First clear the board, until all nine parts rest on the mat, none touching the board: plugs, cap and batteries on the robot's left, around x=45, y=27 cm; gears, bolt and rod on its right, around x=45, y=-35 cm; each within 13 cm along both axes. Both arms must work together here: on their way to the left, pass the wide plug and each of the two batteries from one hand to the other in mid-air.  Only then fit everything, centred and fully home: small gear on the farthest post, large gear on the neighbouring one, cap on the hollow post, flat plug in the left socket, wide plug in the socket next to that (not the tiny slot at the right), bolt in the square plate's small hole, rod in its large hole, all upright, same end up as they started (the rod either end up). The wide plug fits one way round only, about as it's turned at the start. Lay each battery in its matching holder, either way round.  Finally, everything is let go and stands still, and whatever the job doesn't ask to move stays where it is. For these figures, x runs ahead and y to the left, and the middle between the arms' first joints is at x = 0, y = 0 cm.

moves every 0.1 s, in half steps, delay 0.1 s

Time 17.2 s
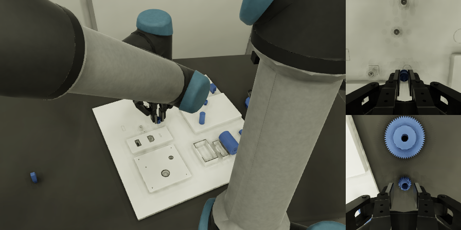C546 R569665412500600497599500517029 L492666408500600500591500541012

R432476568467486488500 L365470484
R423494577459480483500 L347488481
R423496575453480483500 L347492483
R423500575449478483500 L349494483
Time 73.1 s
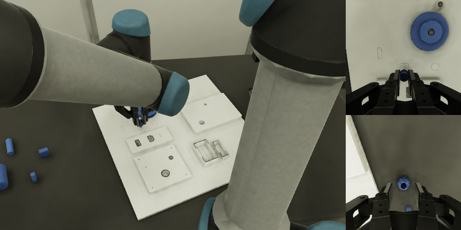C546 R570665411500600500599500516033 L482665403500600500591500541012

L496506500
L498508500
L498506500
L498506500
L498506500
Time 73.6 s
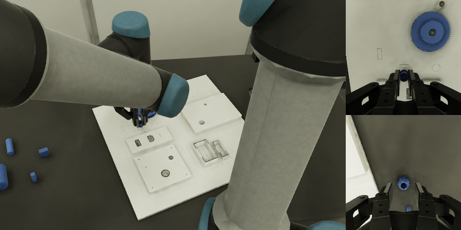C546 R570665411500600499599500516033 L482666403500600500591500542012

L498506500
hold
hold
hold
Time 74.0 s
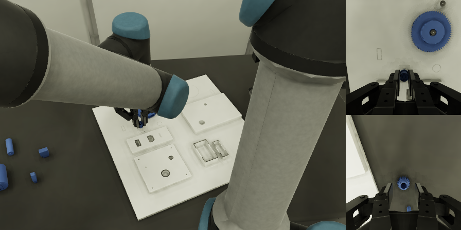C546 R570665411500600499599500516033 L482666403500600500591500542012

hold
R500510500 L500504500
R500520500 L500508500
R500526500 L500508500
R500522498 L500506500
R500516498
R498514498
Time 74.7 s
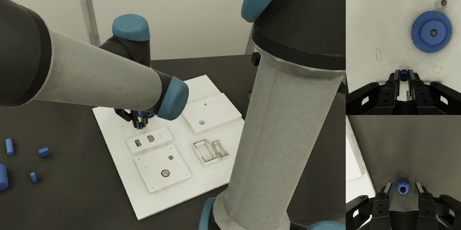C546 R570669412500600500599500516033 L482667403500600500591500542012

R498510498500500500492 L498500500500500500514
R498506496500500500492 L498500500500500500512
R498502496500500500486 L500500500500500500512
R498502498500500500493
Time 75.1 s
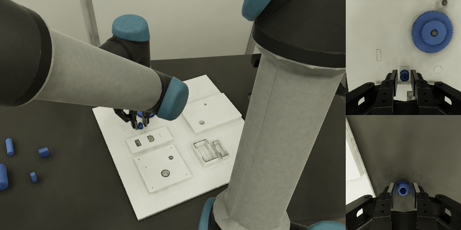C546 R570670412500600500599500516024 L482667403500600500591500542022

R500502498500500500477
R500500498500500500483
R500500498500500500485
R498500498500500500487
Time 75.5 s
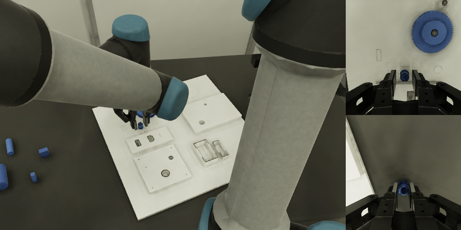C546 R570670412500600500599500516014 L482668403500600500591500542024

R500500498500500500487
R500500500500500500487
hold
R498484500 L500478500
R498468500 L500458500
R465446508 L473446490500516500500
R431434518 L445450483500530498500
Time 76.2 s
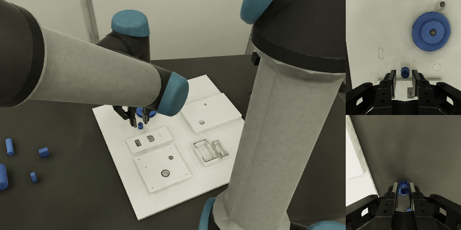C546 R570667411500600500599500516014 L481664403499600500591501541024

R380446531 L398468468500564498500
R357466537 L372482458500588498500
R339486542 L359494453502610500506
R339490542500498500490 L366492456502612498506
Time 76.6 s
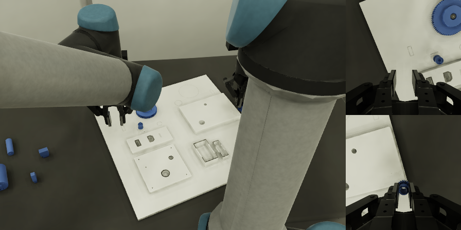C546 R553659415500600500599500516014 L467659398500600499600500509024

R339494540 L370494458502614498505
R339496540 L370494458500614498500
R339496540 L370496456502606500500
R337496540500498500490 L370496456502594500500
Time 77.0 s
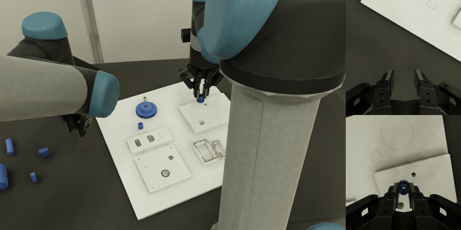C546 R521657423500600500599500517014 L440659389500600499576500435030

R341496538 L392510463502568500500
R347498537 L416524473500550500500
R378512531 L457532485500524500500
R402526524 L478530493500510500500
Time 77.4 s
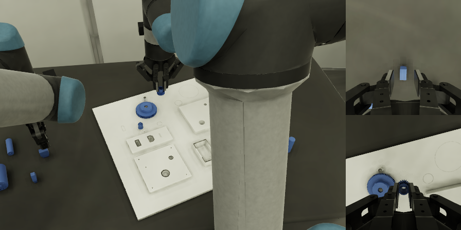C546 R496657429500600500598500518014 L424661383500600500545500411030

R449534513 L496516500
R476532507 L498508500
R498520502
R498510502
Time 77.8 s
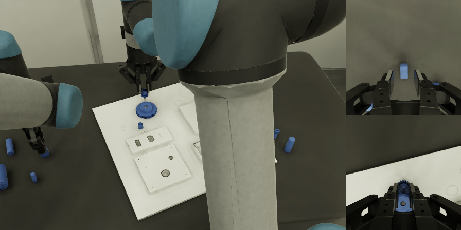C546 R484662432500600500598500518014 L421664383500600500541500409030

hold
hold
R500504502
R500506502
R500506502
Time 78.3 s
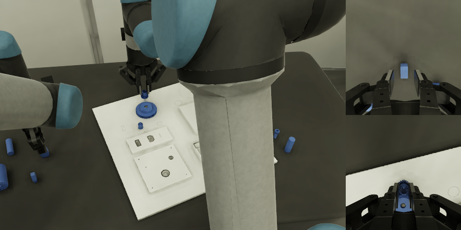C546 R484663432500600500598500518014 L421664383500600500541500409030

R500506500
R500506500
R500508500
R500506500
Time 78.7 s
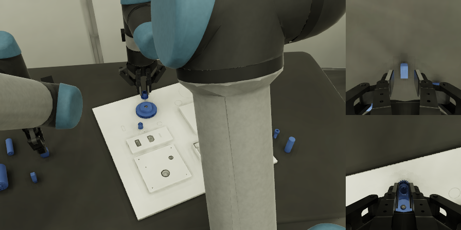C546 R484664432500600500598500518014 L421664382500600500541500409030

hold
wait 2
R500504498
R502504498
R502506498
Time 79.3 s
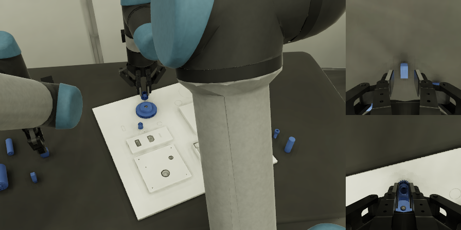C546 R484664432500600500598500518014 L421664382500600500541500409030

R500506500
R500506500
R500506500
R500506500
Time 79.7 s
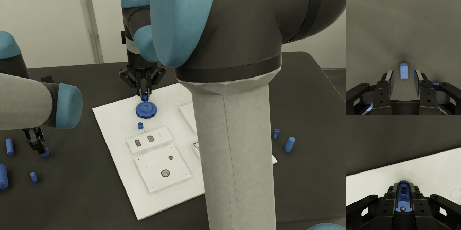C546 R484665432500600500598500518014 L421664382500600500541500409030

R500506502
R500504500
hold
hold
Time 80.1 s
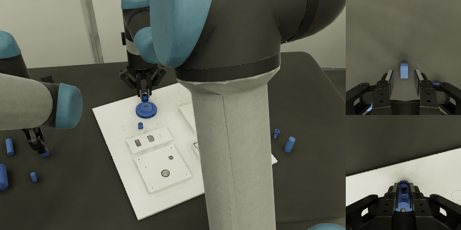C546 R484666432500600500598500518014 L421664382500600500541500409030

hold
R500504502 L500508500
R500510502 L500516500
R500512502 L500524500
R500510500 L500526500
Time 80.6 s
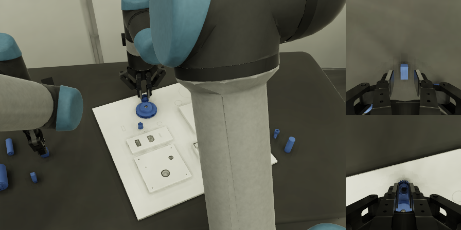C546 R484667432500600500598500518014 L421666383500600500541500409030

R500504500 L500522498
L500516498
R500500500500500500514 L500510498
R500500500500500500512 L500510500
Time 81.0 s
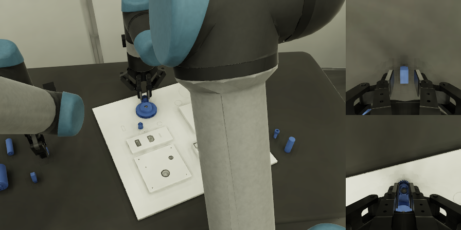C546 R484668432500600500598500518014 L421669382500600500541500409030

R500500500500500500512 L500506500500500500492
L500504500500500500492
L500502498500500500486
L500500500500500500493
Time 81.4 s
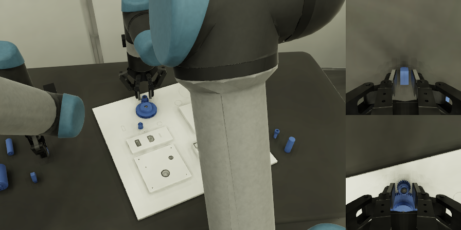C546 R484668432500600500598500518026 L421670382500600500541500409022

L500500500500500500479
L500500500500500500485
L500500500500500500487
L500498500500500500489
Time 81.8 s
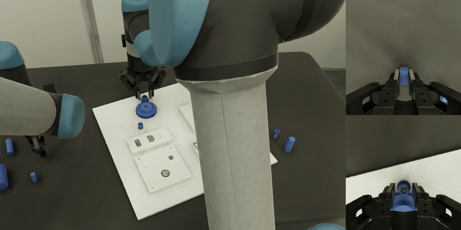C546 R484668432500600500598500518026 L421670382500600500541500409011

L500498500500500500489
L500498500500500500489
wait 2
R500486500 L500486500
R500472500 L500472500
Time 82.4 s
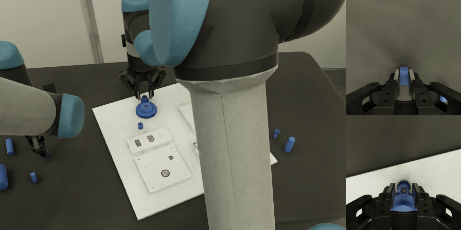C546 R484668432500600500598500518026 L421670382500600500541500409011

R529448490 L516442503500494500490
R557432481 L532422508500488500490
R604444464 L581428517500458500490
R629466456 L619452521500432500490
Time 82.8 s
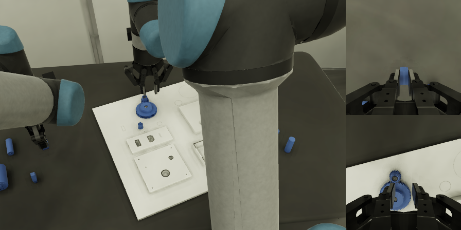C546 R488662430500600499598500518026 L423662382500600500544500410011

R650488447 L647480525500406500490
R650490447 L645490525500402500490
R650494447 L641498525500396500490
R648494447 L639500523500394500490
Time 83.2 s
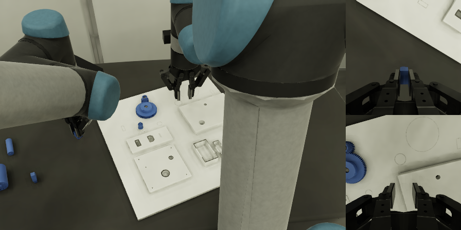C546 R516658420500600499598500518026 L448655387500600500586500449011

R647494449 L641502521500394500490
R650494447502502500500 L645502523500398500490
R650496447 L635510520500414500490
R650496447 L623520520500426500490
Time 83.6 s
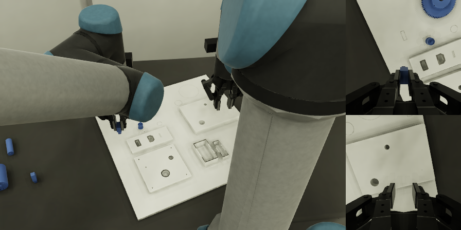C546 R542658410500600499598500517026 L473655391500600500599500512011

R643498451 L589538511498454500490
R637498452 L564548510498470500490
R609512461 L530546504500490502490
R582524471 L514536503
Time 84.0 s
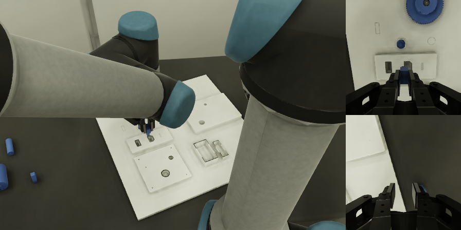C546 R567658401500600500599500517026 L488661394501600500591500541011

R541532486 L502518500
R518530495 L502510498
R502518500 L502504498
R502508500 L502504498
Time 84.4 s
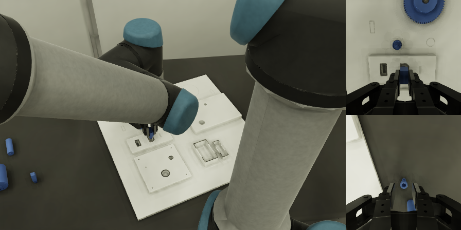C546 R575663398500600500599500517026 L489664394500600500591500542011

L500504498
L500504498
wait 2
L500504500
L500506500
L500508500
L500508498
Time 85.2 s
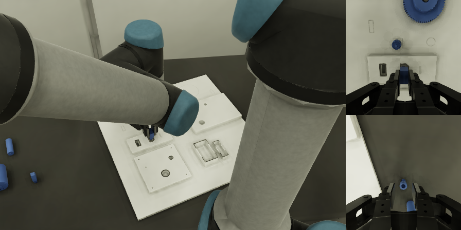C546 R575664398500600500599500517026 L489665394500600500591500541011

L500506500
L500506500
hold
hold
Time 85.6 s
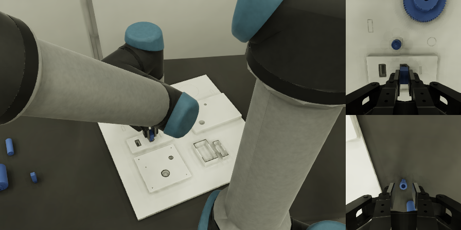C546 R575664398500600500599500517026 L489666394500600500591500541011

hold
hold
R500510500 L500506500
R500522500 L500510500
R500526500 L500512500
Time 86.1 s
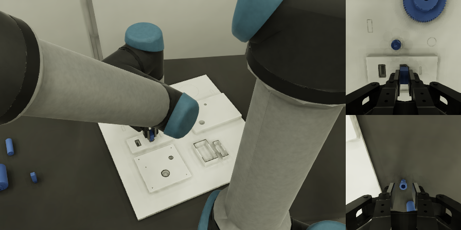C546 R575664398500600500599500517026 L489666394500600500591500541011

R500524500 L500508500
R500516500 L500506500
R498514500
R498508500 L500502500498500500514
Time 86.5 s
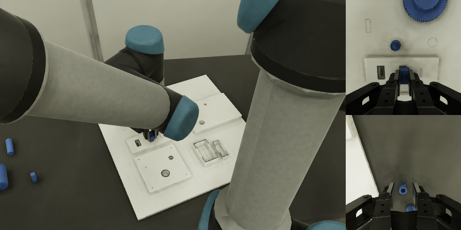C546 R575668398500600500599500517026 L490668394500600500591500541011

R498506498 L498500500498500500512
R500502498498502502489 L500500500500500500512
R500500498498502502489
R500500500500502500475
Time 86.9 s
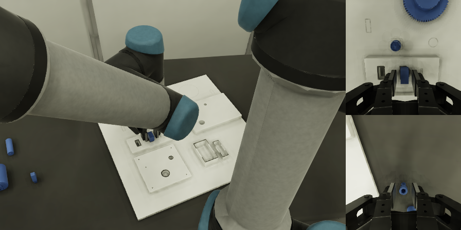C546 R575669398500600500599500517020 L489669394500600500591500541023

R498500502500500500485
R500500502500500500487
R498498500500500500489
R498500500500500500489
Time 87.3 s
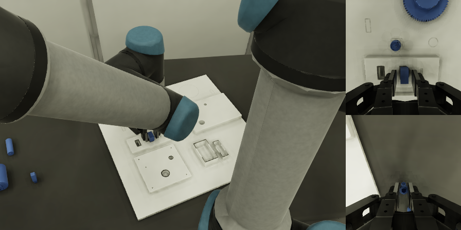C546 R575668398500600500599500516011 L489669394499600500591500541023

R498498500500500500489
hold
hold
hold
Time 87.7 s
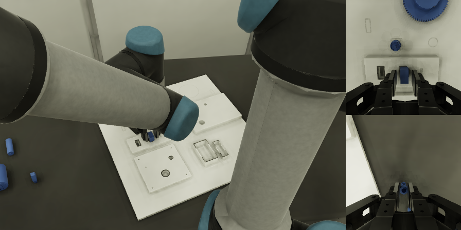C546 R575668398500600500599500516011 L489669394500600500591500541023

hold
R500484502 L500482500
R500470500 L500464500
R486432497 L465450486
R472408492 L430448470
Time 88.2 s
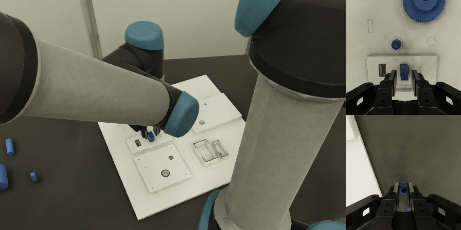C546 R575665398500600500599500516011 L489665394500600500591500541023

R419416479 L381464451
R378446466 L359482441
R342480456 L344498434498502500505
R344490456 L346498434500502500505
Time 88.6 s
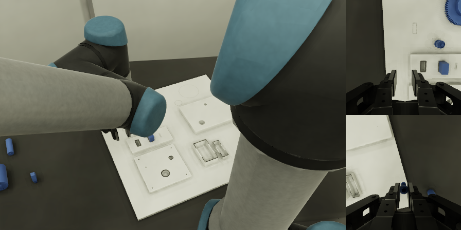C546 R559652394500600500599500516011 L469659385500600500591500541023

R342500454 L346498434
R342500454 L344500432
R343502452 L350500435498502500500
R345504452 L354500437
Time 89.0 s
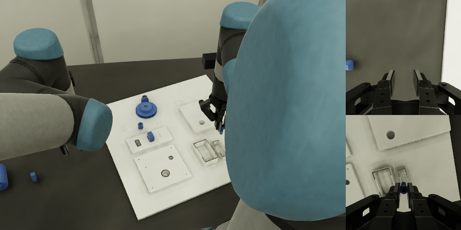C546 R531652386500600500599500516011 L441658374500600500591500540028

R362514460 L383514449
R380524467 L405528456
R421544479 L451538475
R451556487 L477536487
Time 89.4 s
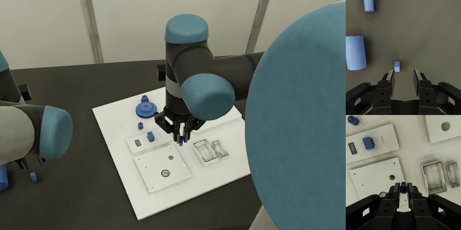C546 R509654380500600500599500516011 L423660366500600500592500540028

R484554497 L498524498
R494542498 L498514496
R500522498 L500506496
R500510498 L500506496
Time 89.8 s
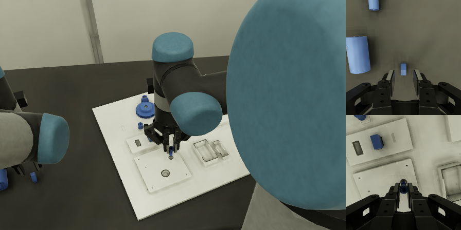C546 R503662378500600500599500516011 L420663365500600500592500540028

L500504498
L500504498
L500504498
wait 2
R500504498
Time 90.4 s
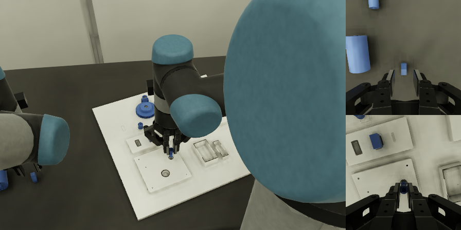C546 R503663378500600500599500516011 L420664364500600500592500540028

R502506498
R500508498
R500508500
R500508500
R500508500
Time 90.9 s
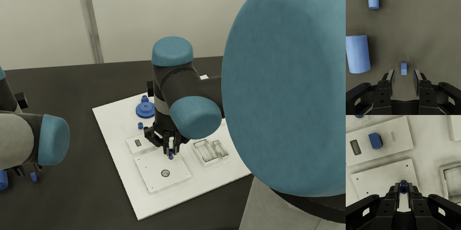C546 R503664378500600500599500516011 L420664364500600500592500540028

R500506498
R502504500
R500500498
R500500500
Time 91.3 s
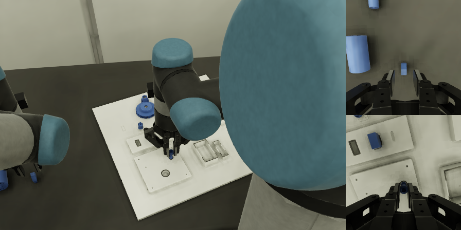C546 R503665378500600500599500516011 L420664364500600499592500540028

hold
R500506500 L500508500
R500510500 L500518500
R500510500 L498524500
R500508500 L498526500
R500504500 L500520500
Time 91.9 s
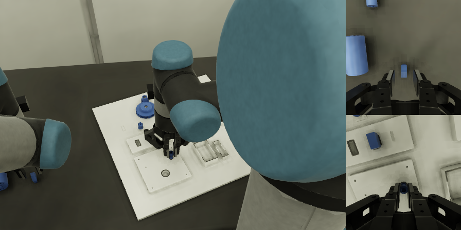C546 R503666378500600500599500516011 L420667364500600500592500540028

L500516500
R500500500500500500514 L500508500
R500500500500500500512 L498506500
R500500500500500500512 L498502500502500500492
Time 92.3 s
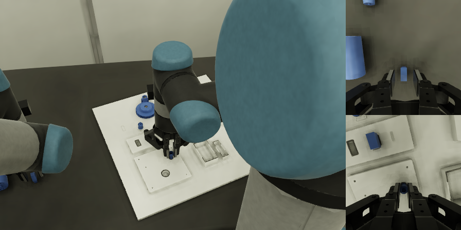C546 R503667378500600500599500516016 L420670364500600499592500540028

L498500500500500500492
L498500500500500500485
L500498500500500500493
L500498500502500500481
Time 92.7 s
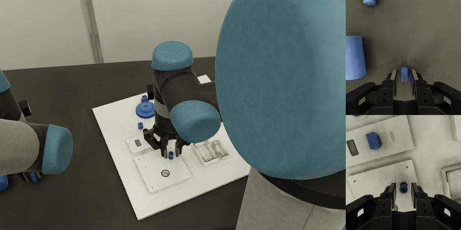C546 R503667378500600500599500516023 L420670364500600499592500540016

L500498500500500500488
L500498500500500500487
L500498500500500500491
L500500500500500500491
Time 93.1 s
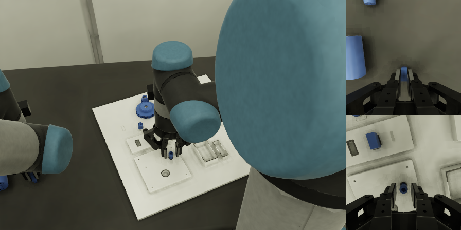C546 R503667378500600500599500516023 L420670364500600500592500540009

L500500502500500500491
hold
R500486500 L500484500
R500472500 L500468500
R526452504 L521436511
R554442507 L543418521
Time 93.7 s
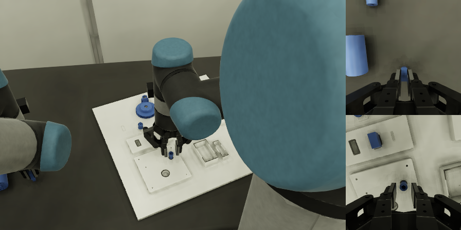C546 R504664378500600500599500516023 L420667364500600499592501540009

R587456511 L592430542
R601476512 L625458554
R613494513500500500511 L652486563
R613496513500500500511 L652494563500498500491
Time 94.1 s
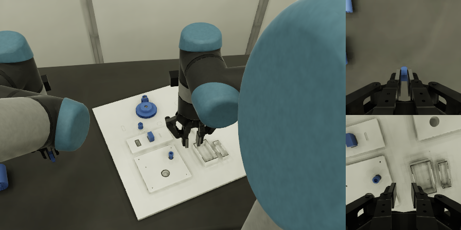C546 R518658380500600500599500516024 L436656371500600500592500540009

R614500511500500500509 L652500563
R614502511 L652500563
R614500511 L643508559
R616500511 L633516554500498500491
